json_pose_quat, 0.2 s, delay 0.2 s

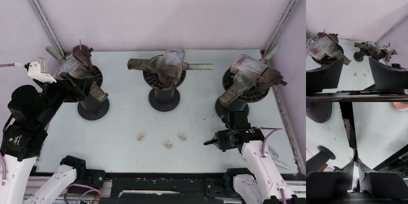R 176 -250 76, 35 5 -93, -90 -24 -36, 16. L 219 242 405, 97 -24 -8, -19 -90 40, 85. Camera -192 -49 967, 52 8 -85, 8 -100 -4
{"right": {"position": [0.176, -0.250, 0.076], "rotation": [0.132, -0.778, 0.601, -0.126], "gripper": 0.016}, "left": {"position": [0.219, 0.242, 0.405], "rotation": [0.217, 0.732, 0.064, 0.642], "gripper": 0.085}}

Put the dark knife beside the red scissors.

{"right": {"position": [0.188, -0.315, 0.085], "rotation": [0.078, -0.663, 0.736, -0.111], "gripper": 0.000}}
